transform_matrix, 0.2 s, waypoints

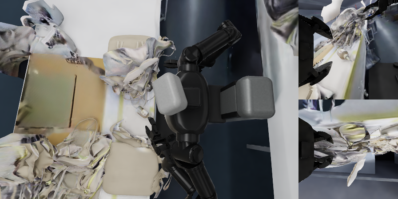R 89 -360 158, 100 -1 1, -1 0 100, 46. L 202 74 110, 45 -72 -52, 16 64 -75, 92. Camera 180 138 1278, 1 -19 -98, -100 -6 0
right matrix: 0.011 -0.011 1.000 0.089 1.000 -0.004 -0.011 -0.360 0.004 1.000 0.011 0.158; gripper: 0.046
left matrix: -0.881 0.158 0.447 0.202 -0.253 0.641 -0.725 0.074 -0.401 -0.751 -0.525 0.110; gripper: 0.092

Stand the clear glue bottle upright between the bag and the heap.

right matrix: 0.011 -0.011 1.000 0.088 1.000 -0.004 -0.011 -0.359 0.004 1.000 0.011 0.158
left matrix: -0.889 0.335 0.313 0.214 0.034 0.729 -0.684 0.063 -0.457 -0.597 -0.659 0.105
